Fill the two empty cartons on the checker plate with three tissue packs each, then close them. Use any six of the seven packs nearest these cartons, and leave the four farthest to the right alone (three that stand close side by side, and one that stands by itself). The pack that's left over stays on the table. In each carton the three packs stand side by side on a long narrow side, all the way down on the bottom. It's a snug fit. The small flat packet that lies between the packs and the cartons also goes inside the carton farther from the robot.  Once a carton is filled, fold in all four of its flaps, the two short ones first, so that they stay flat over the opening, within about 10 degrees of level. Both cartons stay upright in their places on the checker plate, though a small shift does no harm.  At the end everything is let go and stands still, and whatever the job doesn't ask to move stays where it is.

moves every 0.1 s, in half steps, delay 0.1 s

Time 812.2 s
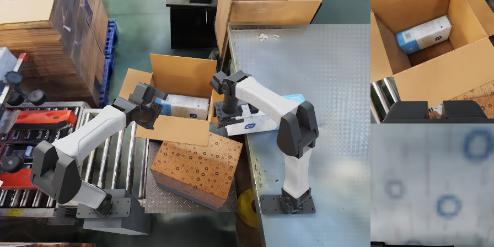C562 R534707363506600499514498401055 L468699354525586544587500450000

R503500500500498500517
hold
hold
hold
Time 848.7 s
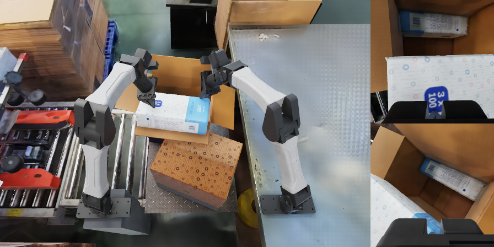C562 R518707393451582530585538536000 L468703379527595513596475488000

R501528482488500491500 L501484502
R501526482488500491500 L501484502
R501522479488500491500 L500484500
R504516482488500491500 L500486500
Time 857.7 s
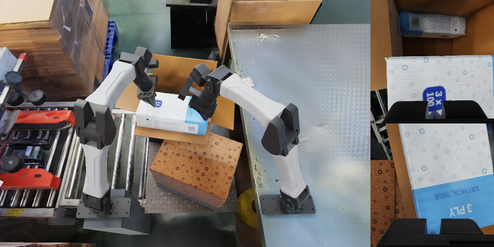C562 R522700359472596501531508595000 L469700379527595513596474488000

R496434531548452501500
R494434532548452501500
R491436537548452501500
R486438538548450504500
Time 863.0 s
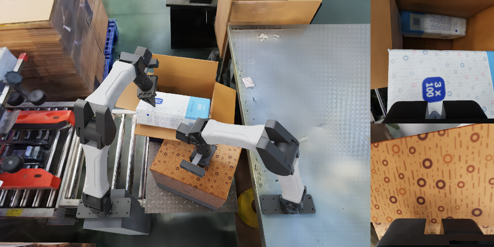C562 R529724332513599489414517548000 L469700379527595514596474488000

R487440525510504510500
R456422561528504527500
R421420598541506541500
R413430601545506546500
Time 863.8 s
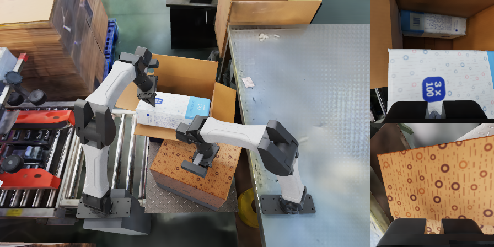C562 R531718329520597483415525546000 L469700379527595513596474488000

R413444621549508548500
R414446618548508547500
R408450630552508549500
R413450624549506545500
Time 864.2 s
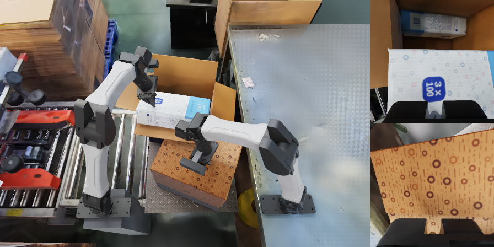C562 R529717332516598486415521548000 L469700379527595513596474488000

R418452617548506544500
R424460608545506539500
R429468602542506539500
R431476600541506537500
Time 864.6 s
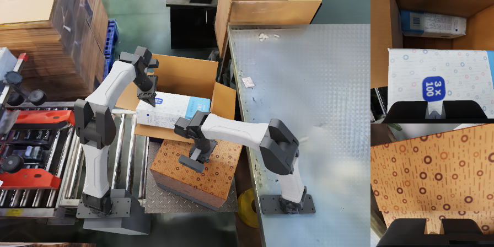C562 R527717334513599489414516549000 L469700379527595513596474488000

R432482599541506537500
R437490596539506535500
R440496593538506534500
R442498592539506531500
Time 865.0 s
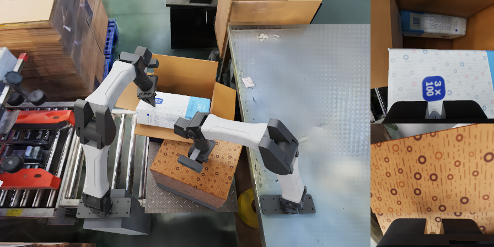C562 R527719335511599490414514549000 L469700379527595513596474488000

R438498594539506531500
R438498594538506534500
R438498594538506534500
R440488593538506534500
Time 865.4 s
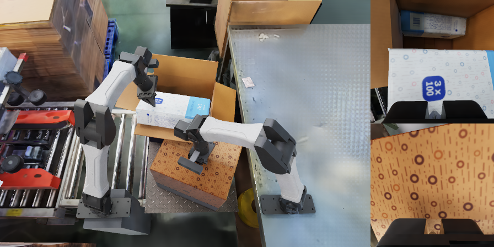C562 R527723335512599490414515549000 L469700379527595513596474488000

R438488594538506534500
R438494594538506534500
R437498596538506534500
R439502592537506532500
R442508589534506532500
R442512586533506530500
R442512586533506530500
R442512586533506530500
R442512586533506530500
R442512586533506530500
R442512586533506530500
R442512586533506530500
R442512586533506530500
R442512586533506530500
R442512586533506530500
R442512586533506530500
R442512586533506530500
R442512586533506530500
R442512586533506530500
R500500500500500500500
hold
R499500508
R499502508
R498502511
R497502512
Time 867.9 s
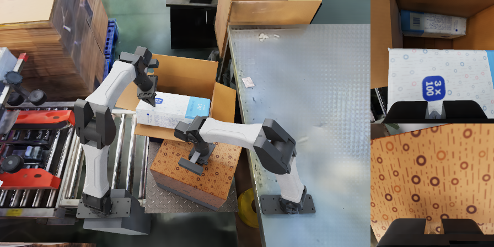C562 R528724334513598489414517548000 L469700379527595513596474488000

R493502518505504506500
R492502519505504506500
R493482518505504506500
R492462516505502506500
R487440522513504510500
R478420534520504517500
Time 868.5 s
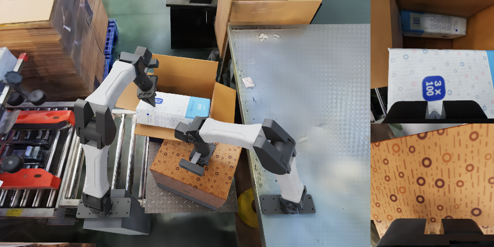C562 R529723332516598487414521548000 L469700379527595513596474488000

R447416565536504531500
R426414588545504539500
R420414593547504542500
R419422599548504544500
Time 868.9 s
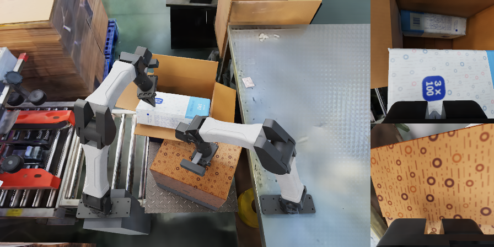C562 R530721332519597486416523548000 L469700379527595513596474488000

R422428599547504542500
R422430602547504542500
R421432600547502542500
R422434596544502542500
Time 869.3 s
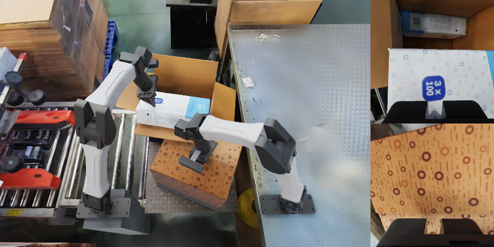C562 R528720335515598490415518550000 L469700379527595513596474488000

R424436592542502539500
R426436591541502537500
R430440586539502535500
R435450580538500534500
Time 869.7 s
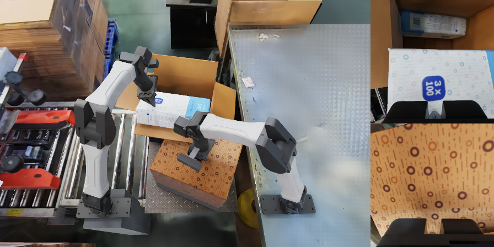C562 R526719338512599494415513551000 L469700379527595513596474488000

R441452575536500531500
R441452575536500531500
R441452575536500531500
R441452575536500531500
R441452575536500531500
R440452573536500531500
R440454573536500531500
R442454572535502529500
R442458569533500530500
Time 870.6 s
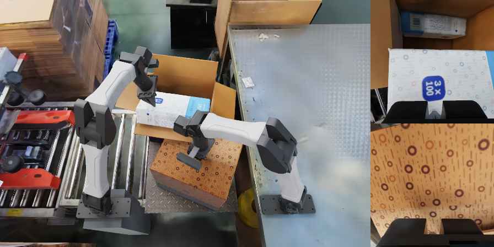C562 R526718339511599495415512552000 L469700379527595514596474488000

R441466568532500529500
R442474562529500528500
R439482556527498525500
R440488553525498526500
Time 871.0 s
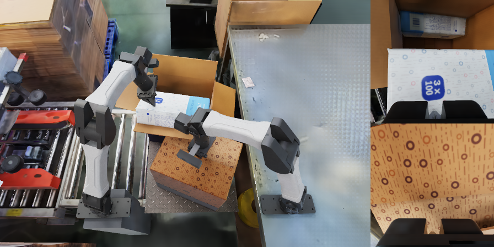C562 R526715341510600499416509553000 L469700380527595514596474488000

R440490550522498526500
R441492548522498526500
R441492548522498526500
R441494548522498526500
R441494548522498526500
R441494548522498526500
R441494548522498526500
R441494548522498526500
R441494548522498526500
R441494548522498526500
R441492548521498527500
R500500500500500500500
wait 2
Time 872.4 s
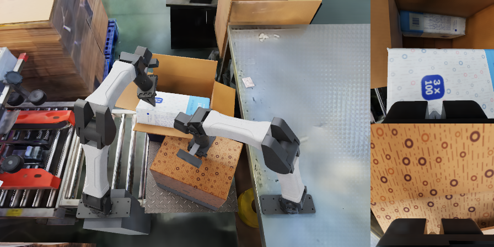C562 R526714341510599500416509553000 L469700380527595514596474488000

R496502501
R496504501
R494504499
R493504498
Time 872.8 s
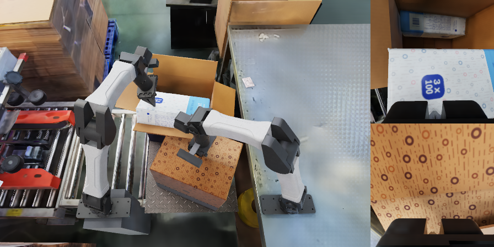C562 R527714342511599501416509553000 L469700380527595514596474488000

R493504498
R498504484 L500502497
R504504472 L500504497
R508496464 L500504497
R512490456 L499504498
R513466458497500502500 L499504498
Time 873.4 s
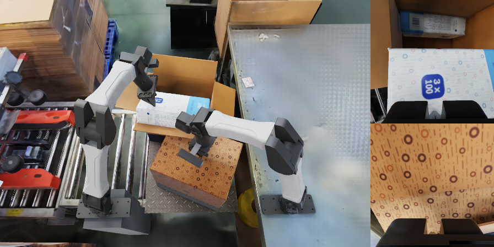C562 R527712342507600504416504554000 L469700380527595514596474488000

R512450456497498502500 L499504498
R514442459497498502500 L500504497
R517440462496498501500 L500504497
R511460479494496499500 L500504497
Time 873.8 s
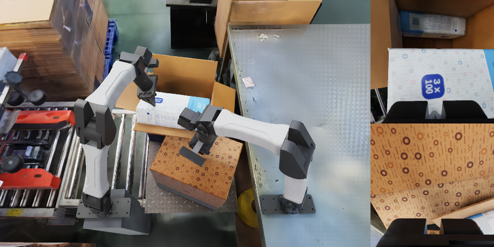C562 R525703343499599511415493553000 L469700380527595514596474488000

R508478494494494499500 L499504498
R496502498491494494500
R485518496488496491500
R484524492486496491500
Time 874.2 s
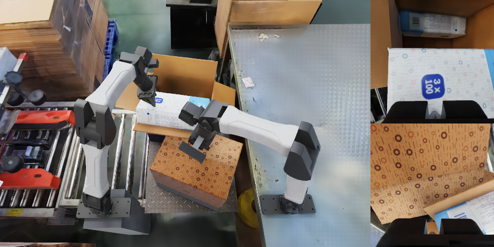C562 R522695347490598517416483551000 L469700379527595513596474488000

R488546484481496484500
R496562478479496479500
R496562478479496479500
R501558474479496479500
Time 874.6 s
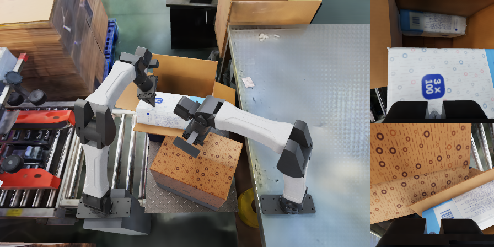C562 R516695351489598518416481551000 L469701379527595513596474488000

R505552471480496480500
R513550468479496479500
R518554464479496479500
R521560461479496479500
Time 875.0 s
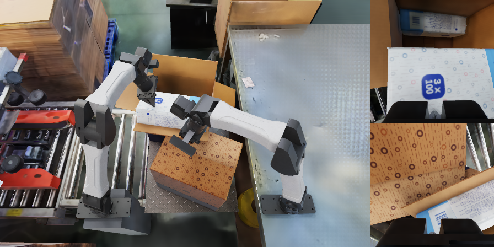C562 R514696352488598519416480551000 L469701379527595513596474488000

R523566460479496479500
R523568460479496479500
R523568460479496479500
R523566460479496479500
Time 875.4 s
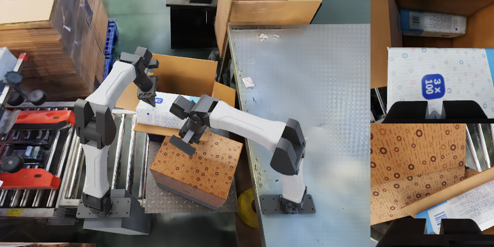C562 R514696352488598519416480551000 L469701379527595513596474488000

R523564460479496479500
R523564460479496479500
R522556463480498480500
R519538468482498486500
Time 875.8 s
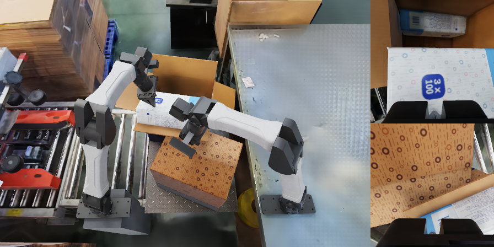C562 R516702351494599515415487551000 L469701379527595513596474488000

R511516474487498492500
R504500482492498499500
R500496487
R497496492
